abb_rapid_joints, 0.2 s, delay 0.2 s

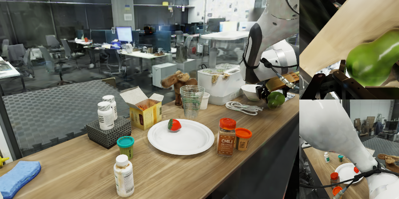R joints 1 56 -51 -107 30 157 -7, 426 -549 29, -12 -47 -88, 75 54 -39, 71. Camera 289 432 376, 63 -68 -37, -74 -67 -4
MoveAbsJ [1.3,55.9,-51.0,-107.2,30.0,157.0,-7.2], vmax, fine, tool0;
g_MoveTo 70.8;

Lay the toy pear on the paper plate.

MoveAbsJ [1.6,56.0,-51.3,-107.2,29.8,156.6,-6.7], vmax, fine, tool0;
g_MoveTo 23.7;
